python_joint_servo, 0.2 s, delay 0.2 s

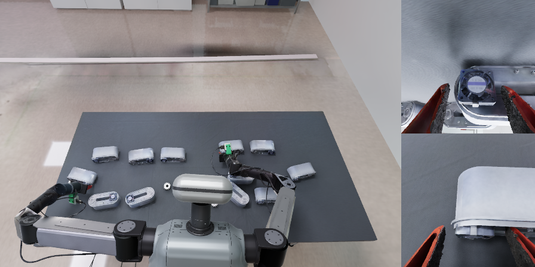R joints 12 150 -84 -81 -57 80, 590 -138 51, 77 17 -61, 22 -98 0, 58. L joints -1 92 -96 -31 21 -139, 334 655 49, 49 -12 -86, 22 98 -1, 57. Camera -129 7 1303, 57 1 -82, 5 -100 2
right.servo_j([0.210, 2.618, -1.466, -1.412, -1.003, 1.392])
right.gripper.move(0.058)
left.servo_j([-0.021, 1.602, -1.677, -0.541, 0.370, -2.422])
left.gripper.move(0.057)

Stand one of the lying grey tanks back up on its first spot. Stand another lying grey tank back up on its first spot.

right.servo_j([0.209, 2.618, -1.466, -1.412, -1.002, 1.392])
right.gripper.move(0.000)
left.gripper.move(0.000)
